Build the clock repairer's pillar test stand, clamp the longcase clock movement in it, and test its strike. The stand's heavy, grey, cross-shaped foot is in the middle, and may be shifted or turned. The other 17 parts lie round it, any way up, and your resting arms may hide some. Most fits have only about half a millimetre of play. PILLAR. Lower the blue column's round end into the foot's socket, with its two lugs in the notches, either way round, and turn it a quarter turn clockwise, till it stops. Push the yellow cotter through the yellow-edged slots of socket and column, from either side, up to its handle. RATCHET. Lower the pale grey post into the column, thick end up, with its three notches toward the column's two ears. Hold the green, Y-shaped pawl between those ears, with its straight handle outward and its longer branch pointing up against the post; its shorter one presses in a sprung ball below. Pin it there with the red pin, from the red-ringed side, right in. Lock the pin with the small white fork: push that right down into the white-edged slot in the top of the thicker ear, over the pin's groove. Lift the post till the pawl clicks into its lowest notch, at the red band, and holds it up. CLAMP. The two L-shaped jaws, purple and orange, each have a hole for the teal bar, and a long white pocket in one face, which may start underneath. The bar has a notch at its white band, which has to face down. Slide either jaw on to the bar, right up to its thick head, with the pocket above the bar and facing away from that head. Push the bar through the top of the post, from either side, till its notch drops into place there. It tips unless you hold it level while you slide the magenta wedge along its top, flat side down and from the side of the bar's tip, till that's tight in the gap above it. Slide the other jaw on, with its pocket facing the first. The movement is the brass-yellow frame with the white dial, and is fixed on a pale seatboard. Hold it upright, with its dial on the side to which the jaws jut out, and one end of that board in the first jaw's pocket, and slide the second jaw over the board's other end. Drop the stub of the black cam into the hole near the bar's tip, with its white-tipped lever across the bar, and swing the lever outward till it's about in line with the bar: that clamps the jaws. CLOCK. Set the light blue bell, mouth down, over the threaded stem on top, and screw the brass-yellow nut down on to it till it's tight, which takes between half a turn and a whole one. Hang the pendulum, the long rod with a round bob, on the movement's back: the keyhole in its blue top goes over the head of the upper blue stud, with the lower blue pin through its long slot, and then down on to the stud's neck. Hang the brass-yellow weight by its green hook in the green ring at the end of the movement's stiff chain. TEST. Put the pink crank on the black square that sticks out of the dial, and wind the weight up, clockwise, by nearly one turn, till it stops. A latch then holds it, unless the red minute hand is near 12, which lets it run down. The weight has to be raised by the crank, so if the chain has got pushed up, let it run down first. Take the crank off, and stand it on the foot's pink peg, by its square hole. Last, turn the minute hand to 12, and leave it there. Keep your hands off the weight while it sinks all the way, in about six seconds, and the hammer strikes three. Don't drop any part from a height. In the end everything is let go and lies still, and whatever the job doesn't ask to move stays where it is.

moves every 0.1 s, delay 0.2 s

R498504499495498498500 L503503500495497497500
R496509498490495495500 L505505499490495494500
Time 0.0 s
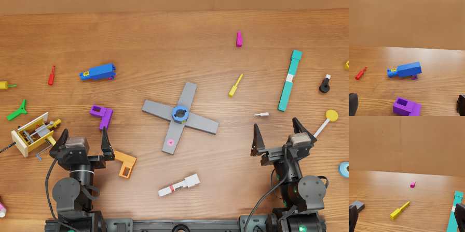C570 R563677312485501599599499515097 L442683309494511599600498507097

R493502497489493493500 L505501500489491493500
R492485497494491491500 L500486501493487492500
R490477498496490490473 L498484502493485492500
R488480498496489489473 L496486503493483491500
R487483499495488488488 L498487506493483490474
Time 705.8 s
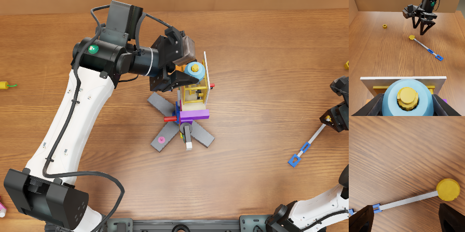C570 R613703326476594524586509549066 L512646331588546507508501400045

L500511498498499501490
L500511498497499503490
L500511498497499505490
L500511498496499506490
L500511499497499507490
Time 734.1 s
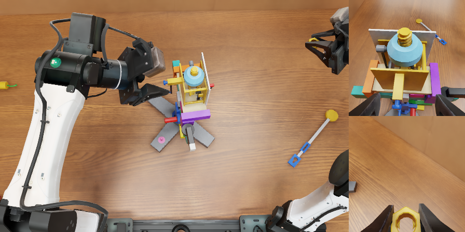C570 R583659359436550559567496575026 L495647325582555516519500402054

R475494486496496502490
R471491484496496502490
R464487482495494502490
R473492485495496502490
R475491487496497501490
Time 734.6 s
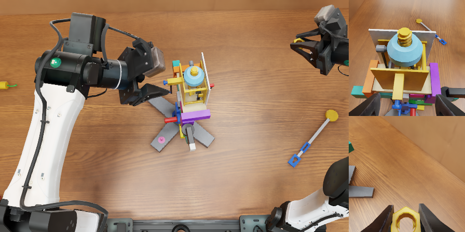C570 R570653354431550553559497580026 L495647325582555516519500402054

R473488487497497501490
R465484483497495501490
R476488486496497500490
R476489487496497500490
R474488488496497500490
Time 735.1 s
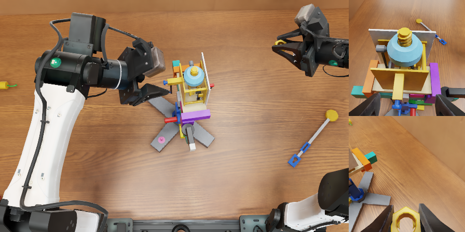C570 R558647349427549547553498585026 L495647325582555516519500402054

R466485484497495500490
R477488488497497500490
R477488487497497499490
R473489487497497499490
R465488484497495499490
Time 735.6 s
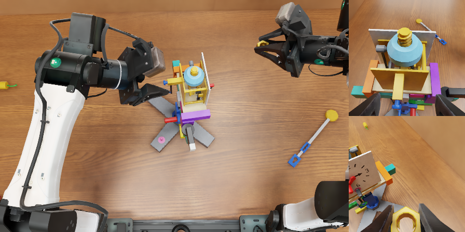C570 R545641344422549539544498590026 L495647325582555516519500402054

R477490488497498499490
R478491489497497499490
R474492488496496499490
R466492485496494499490
R477496490496497499490
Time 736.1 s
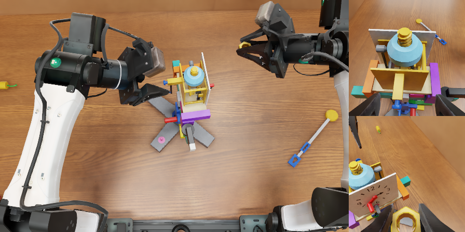C570 R533636339419549532536498593026 L495647325582555516519500402054

R478500491495497498490
R473500490495495498490
R467499488495493498490
R476504494494495498490
R481513499493496498490
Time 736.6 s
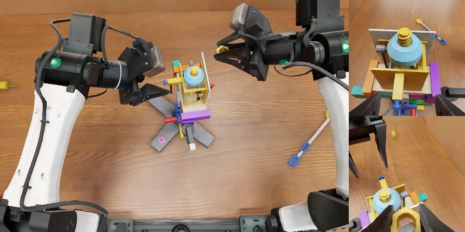C570 R520630333416548524525496597026 L495647325582555516519500402054

R482518500493496497490
R481517499494495497490
R484515500495496497490
R488514501495497498490
R490514502495498498490
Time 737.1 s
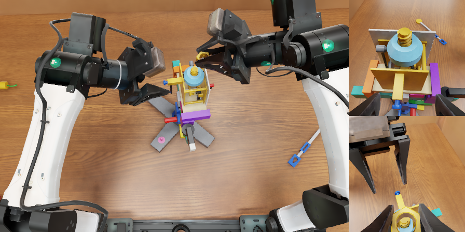C570 R511629329414549515515497599026 L495647325582555516519500402054

R494517504495499498490
R496519505496500498490
R498522506496500498490
R499526504494500497490
R499523502495500497490
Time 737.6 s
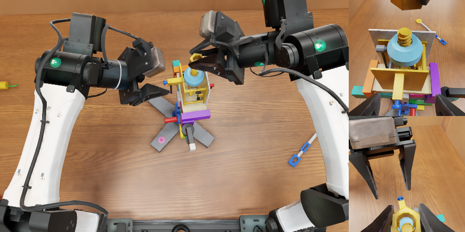C570 R508630328413548512512496599026 L495647325582555516519500402054

R499519502496501498490
R499516502496501498490
R500513500495501498490
R501511499496501498490
R501511499496501498490
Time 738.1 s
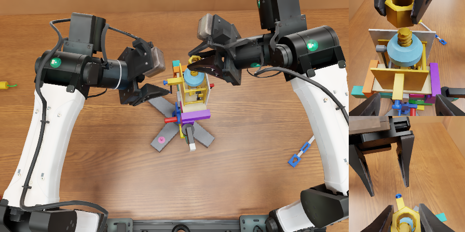C570 R508634329414549512512497599026 L495647325582555516519500402054

R501510500496501498490
R500506500497501498490
R500505500
R500504500
R501503501
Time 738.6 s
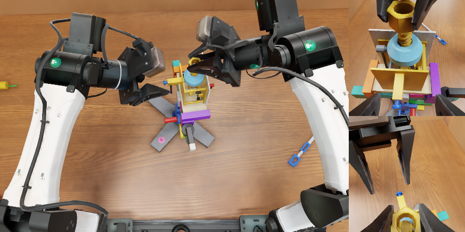C570 R508635329414550511512499599026 L495647325582555516519500402054

R500503501
R500502501
R500501501
hold
hold
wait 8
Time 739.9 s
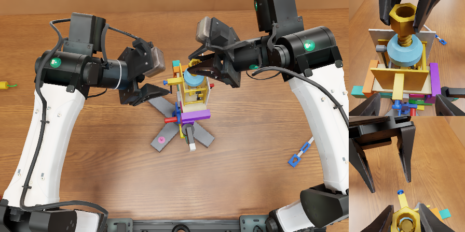C570 R508636329415551510512501599026 L495647325582555516519500402054

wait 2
R500501500
R500502500
R500504500
R500506500
R500507500
R501506499
R501505499
R501505499
R501505498
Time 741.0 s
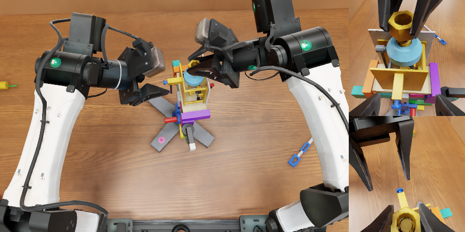C570 R508638329415552510512502599026 L495647325582555516519500402054

R501504498
R502502497
R502502496
R502502497
R502502497
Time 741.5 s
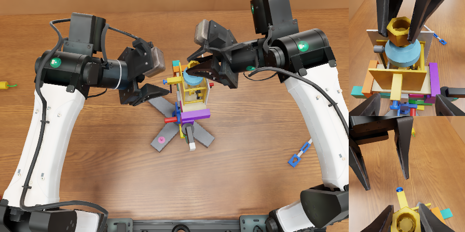C570 R507640330415551510512502599026 L495647325582555516519500402054

R502502497
R502502497
R502502498
R501502500
R501502501
